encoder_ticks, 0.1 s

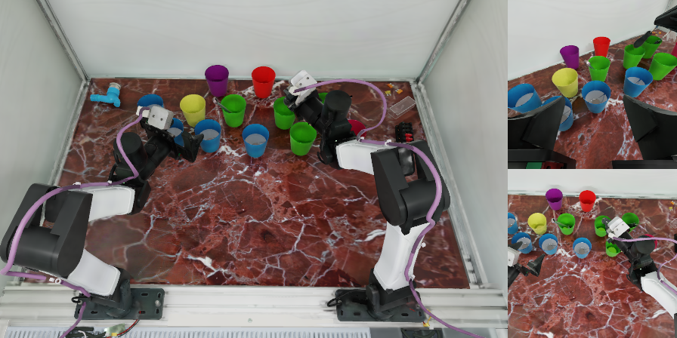R joints 18 108 59 50 -19 -22, 509 -96 203, 80 60 1, -56 74 -38, 3. L joints -12 87 29 56 17 0, 402 170 174, 87 -49 -3, -49 -87 1, 90. Camera -170 -6 923, 52 0 -86, 1 -100 1
2252,3282,2720,2621,1827,1799,3,1909,3038,2377,2686,2247,2053,90

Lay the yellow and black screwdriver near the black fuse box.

2252,3250,2705,2625,1827,1799,0,1909,3038,2377,2686,2247,2053,90
